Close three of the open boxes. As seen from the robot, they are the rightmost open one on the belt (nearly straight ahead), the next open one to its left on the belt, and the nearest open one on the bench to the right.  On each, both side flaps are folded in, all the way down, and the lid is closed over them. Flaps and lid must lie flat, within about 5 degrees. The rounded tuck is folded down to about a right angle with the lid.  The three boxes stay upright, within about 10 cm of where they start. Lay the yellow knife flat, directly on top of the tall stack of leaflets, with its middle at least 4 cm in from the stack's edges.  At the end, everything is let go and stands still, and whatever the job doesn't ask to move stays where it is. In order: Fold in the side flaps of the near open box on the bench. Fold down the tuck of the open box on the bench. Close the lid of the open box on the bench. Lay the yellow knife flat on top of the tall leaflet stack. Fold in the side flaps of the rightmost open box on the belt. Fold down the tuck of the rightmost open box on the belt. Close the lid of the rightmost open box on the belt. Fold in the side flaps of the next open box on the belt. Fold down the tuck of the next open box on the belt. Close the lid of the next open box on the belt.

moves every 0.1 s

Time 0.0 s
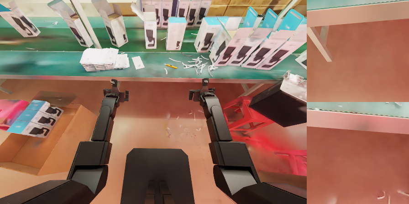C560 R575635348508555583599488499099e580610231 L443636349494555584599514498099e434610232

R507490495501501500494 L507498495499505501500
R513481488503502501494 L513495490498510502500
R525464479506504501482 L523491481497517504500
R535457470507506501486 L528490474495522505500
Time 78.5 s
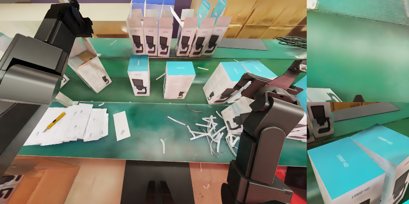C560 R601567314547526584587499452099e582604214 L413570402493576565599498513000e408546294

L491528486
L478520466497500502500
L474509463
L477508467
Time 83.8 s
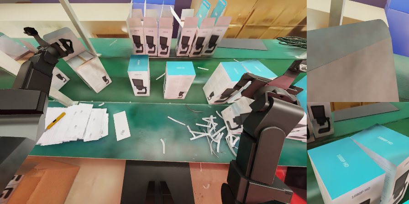C560 R601567314547526584587499452099e582604214 L376571387494512599597477509099e392566264

L530467469499501489500e504525470
L543476468494504494500e504521472
L554486467490509498500
L554503470483512504500
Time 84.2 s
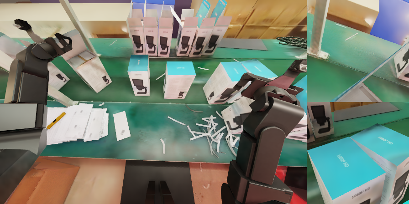C560 R601567314547526584587499452099e582604214 L390565375500527596595470509099e392572254

L546510474480512507500
L539517478480514511500
L537525479480517513500
L535533482485513511500
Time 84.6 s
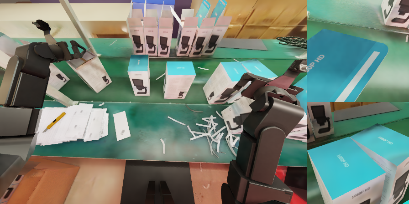C560 R601567314547526584587499452099e582604214 L406572367512552585598483496099e389569252

L532531485492508509500
L526531488496505505500
L521531491497503502500
L513533494497502500500
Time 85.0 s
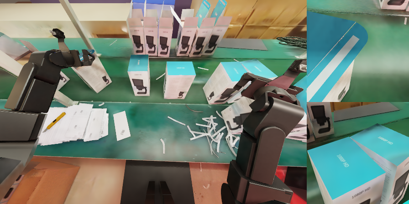C560 R601567314547526584587499452099e582604214 L413579364513554583599489492099e389570250

L509534495497502500500
L502535495496500500500
L499535495496500501500e506510494
L497532496495500501500
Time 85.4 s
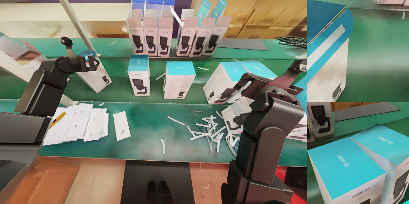C560 R601567314547526584587499452099e582604214 L416586364514555583599490490099e391573249

L494527499496499499500
L487515503
L484512505497499500500
L487508503
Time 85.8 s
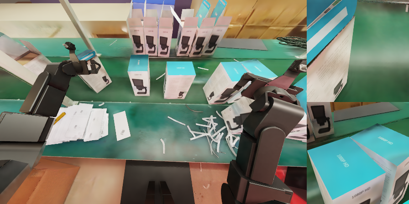C560 R601567314547526584587499452099e582604214 L414591365514556581599489490099e392574250

L491505502
L504503493
L513500486
L513480487
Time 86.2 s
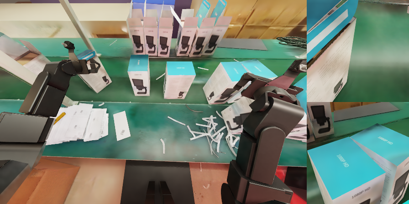C560 R601567314547526584587499452099e582604214 L415589363513557581599489492099e392574250

L508465492
L494459503
L484458510
L474483513
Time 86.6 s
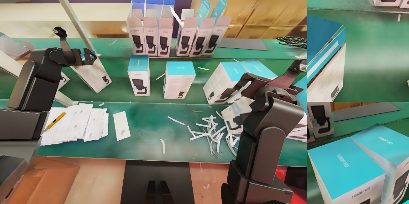C560 R601567314547526584587499452099e582604214 L415575365515556582599489489099e390571252

L471505515
L473533510496497500500
L480543504496497500500
L491541499496499500500
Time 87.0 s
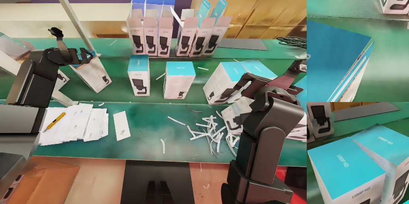C560 R601567314547526584587499452099e582604214 L408578369514553583599489491099e390569254

L496540495495499501500
L499532495495500501500
L500528494494500500500
L500502494495500500500
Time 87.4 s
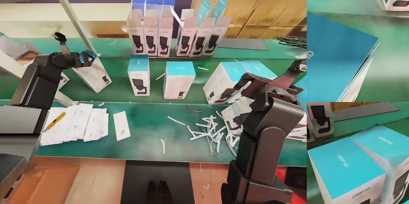C560 R601567314547526584587499452099e582604214 L407584370513554583599489491099e390570252

L501478494495500500500
L496466470505500502500
L490461447515501504500e483500440
L486486424516502508500e484504413
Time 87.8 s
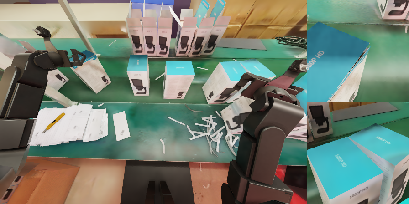C560 R601567314547526584587499452099e582604214 L405572357512545589599492491099e386570241

L491502425517502509500
L497506452508501507500
L500501482501501503500
L500492501
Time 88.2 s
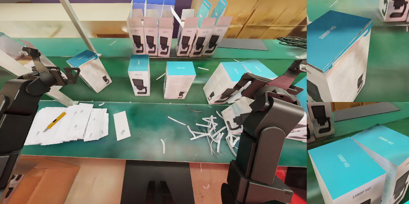C560 R601567314547526584587499452099e582604214 L403575341511536593599498489099e385571221

L498495500
L498497500
L498497500
hold
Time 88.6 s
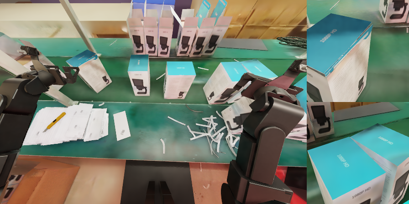C560 R601567314547526584587499452099e582604214 L403574341511536593599499489099e385571222

hold
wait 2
L502501510497500499500
L503503520494500498500
L505503537490501496500
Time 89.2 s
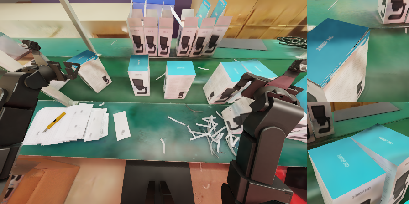C560 R601567314547526584587499452099e582604214 L405572346512540591599498487099e385570228

L503511546486500494500
L504515555485498495500
L508523556484497494500
L511532540489499495500
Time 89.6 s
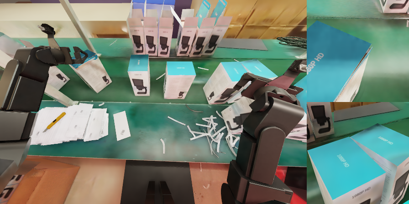C560 R601567314547526584587499451099e582604214 L407574366514553583599491489099e387568250

L506535522495499497500
L500536505496499499500
L500531501496499499500
L503528499496500500500
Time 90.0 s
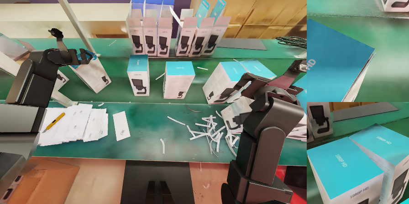C560 R601567314547526584587499452099e582604214 L407580370514554583599490491099e390569254

L505529498496500500500
L505527498497500499500
L505525497497500499500
L504521497496500499500
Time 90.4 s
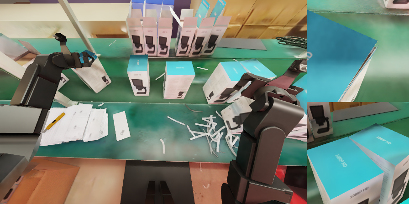C560 R601567314547526584587499452099e582604214 L407584370513554583599490491099e390570254

L504518498496500500500
L504506498
L504496499
L504482498
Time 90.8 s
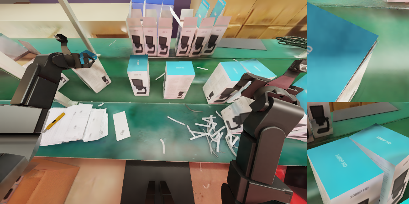C560 R601567314547526584587499452099e582604214 L407585369513558581599490491099e390570254

L504470499
L499466473508501500500
L490469446515501502500
L487492425516502507500e487507412
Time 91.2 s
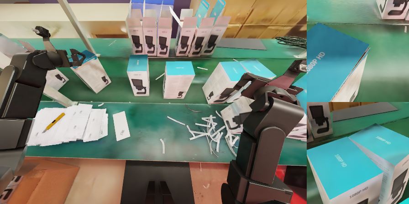C560 R601567314547526584588499452099e582604214 L404572356512546588599493489099e385569241

L492504426517502509500e497508410
L499504455510500505500
L504506482
L504497501
